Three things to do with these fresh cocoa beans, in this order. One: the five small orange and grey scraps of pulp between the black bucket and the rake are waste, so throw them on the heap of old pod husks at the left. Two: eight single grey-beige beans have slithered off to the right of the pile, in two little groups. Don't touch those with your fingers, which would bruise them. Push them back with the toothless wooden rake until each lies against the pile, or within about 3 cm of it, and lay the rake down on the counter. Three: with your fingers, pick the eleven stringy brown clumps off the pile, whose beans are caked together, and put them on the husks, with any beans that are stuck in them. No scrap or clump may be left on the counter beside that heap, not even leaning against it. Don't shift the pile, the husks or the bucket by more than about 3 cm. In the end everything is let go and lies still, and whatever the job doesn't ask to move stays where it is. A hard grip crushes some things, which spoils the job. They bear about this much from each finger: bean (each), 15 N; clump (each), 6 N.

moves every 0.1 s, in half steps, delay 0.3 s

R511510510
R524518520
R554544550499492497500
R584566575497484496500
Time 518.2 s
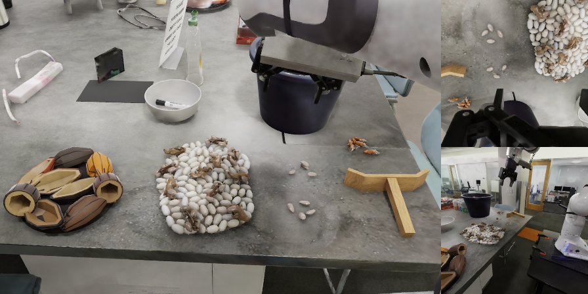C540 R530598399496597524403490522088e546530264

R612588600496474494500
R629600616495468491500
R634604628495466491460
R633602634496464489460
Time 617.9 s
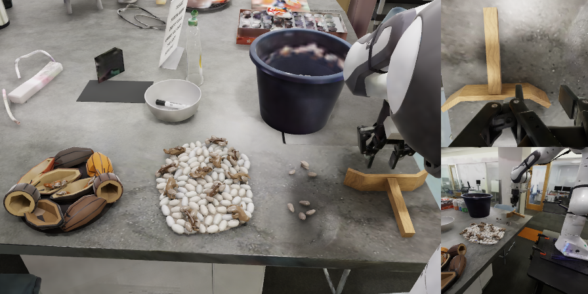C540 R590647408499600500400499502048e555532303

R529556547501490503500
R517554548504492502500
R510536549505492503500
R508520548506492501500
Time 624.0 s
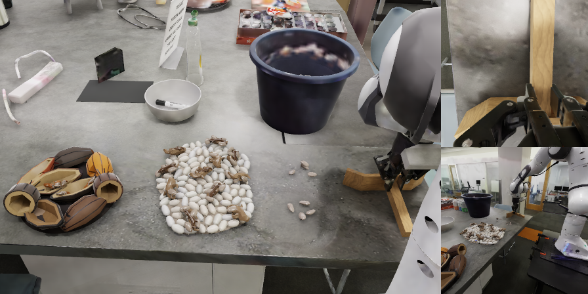C540 R602669413499600500400499496023e561541321

R444476549498400499490
R445482551498398499490
R447488555498396499490
R450494558498396499490
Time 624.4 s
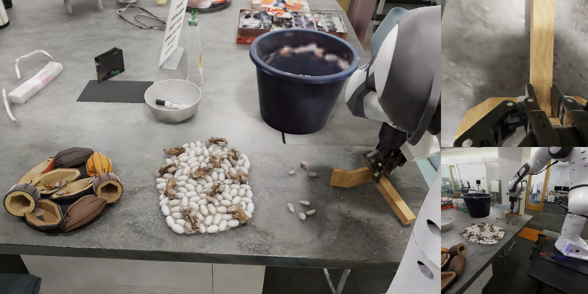C540 R594666418499600500409499459023e560541321

R452496559498394499490
R457498559498400499490
R459496558498406499490
R471498548498420499490
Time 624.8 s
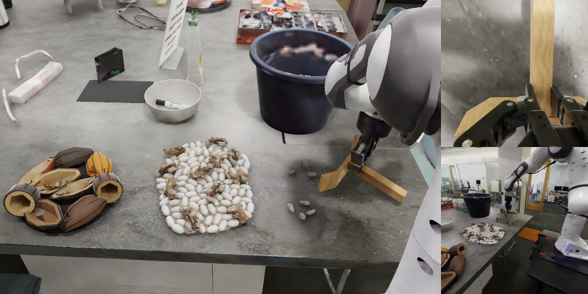C540 R583664425499600500444500417023e559542323

R480500542498434499490
R491512529498458499490
R497522521498478499490
R502524514498492499490
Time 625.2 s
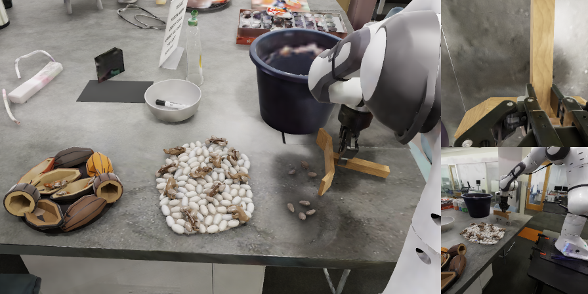C540 R575665432499600500488500401023e559544327

R505522513
R508516515
R508512515
R508506515
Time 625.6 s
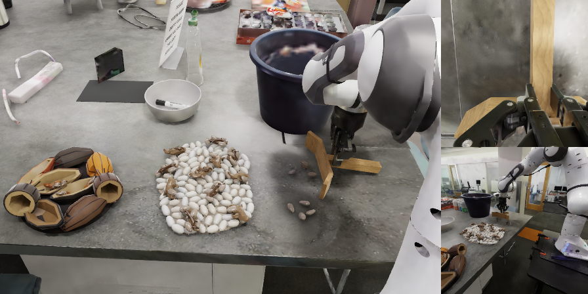C540 R573668434499600499502499400023e560546329

R508502515
R508500515
R508500515
R509500513
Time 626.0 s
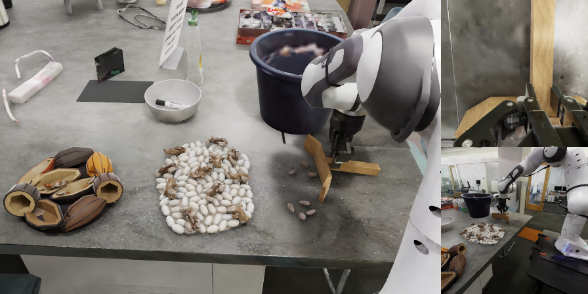C540 R572670434499600499502499400023e560547331

R506500510
R505500504
hold
hold
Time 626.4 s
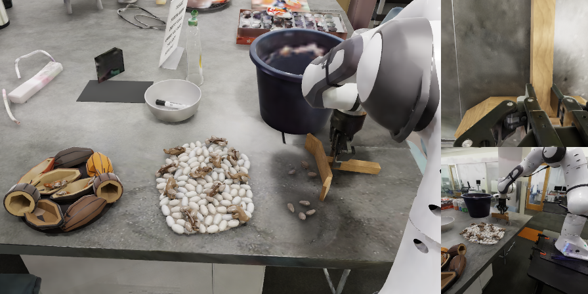C540 R573670435500600499502499400023e560548331

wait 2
R492500498
R485502499
R468502498
R455502496
R444502496
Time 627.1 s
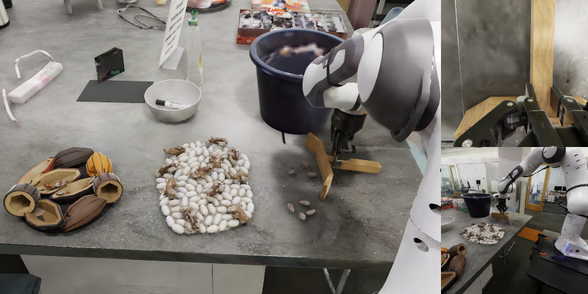C540 R574670436500600500502500400023e560548331

R439502493
R438502491
R439502489
R440502487
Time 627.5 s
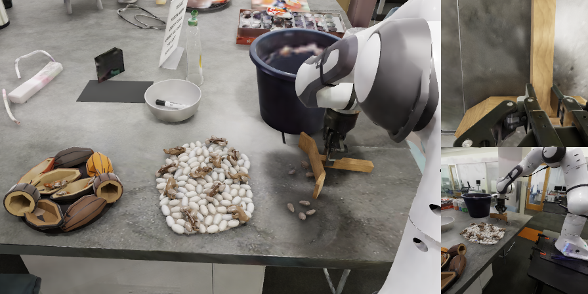C540 R568670436499600500503500400023e559548332

R439502484
R440502483
R441502481
R441502481
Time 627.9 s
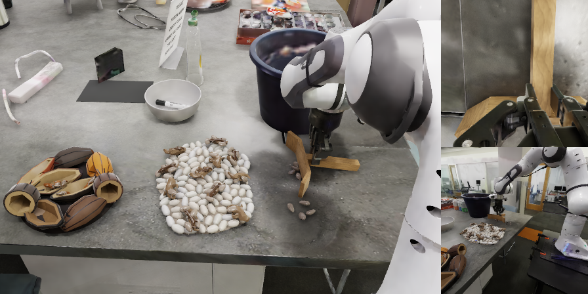C540 R559670437499600500503500400023e557548332

R439502480
R437502479
R438502477
R440502478
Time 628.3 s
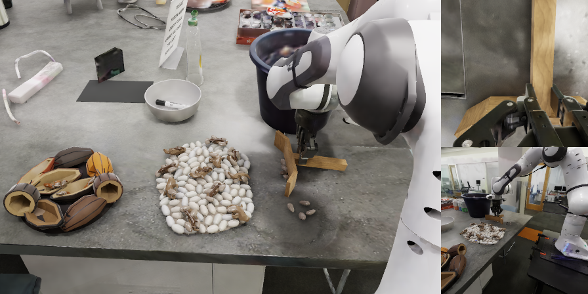C540 R551670437499600500503500400023e555548332

R441502479
R443502480
R445500481
R456500481
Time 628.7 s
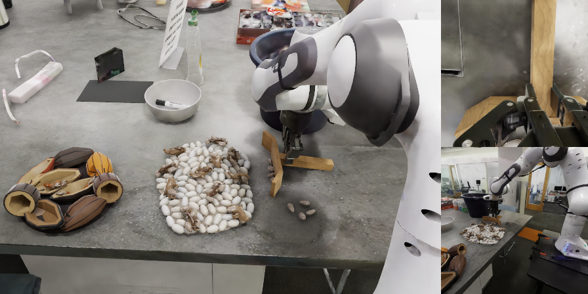C540 R542670437499600500503500400023e552548333

R468500483
R483500485
R493500486
R498500486
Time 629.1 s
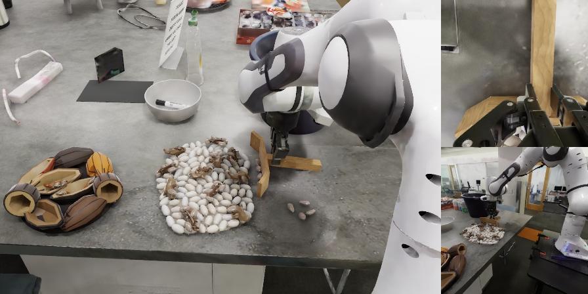C540 R534670436499600500503500400023e550548333

R498500486
R498500486
R498500486
R509494486
R519488487
